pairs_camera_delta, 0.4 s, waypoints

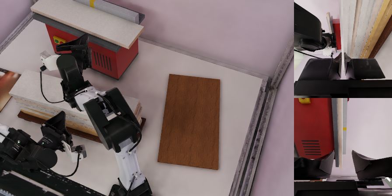R -216 -188 1139, -9 -80 60, -1 -60 -80, 58. L -271 63 1060, 52 -61 59, -5 67 74, 4. Camera 1073, 0 -58 -82

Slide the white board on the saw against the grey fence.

R: position x=+44 y=+25 z=-14 rotation rx=+0.9 ry=-5.4 rz=-6.9 grip=+1 | L: position x=-13 y=-34 z=-14 rotation rx=+0.6 ry=+2.5 rz=+2.8 grip=+15
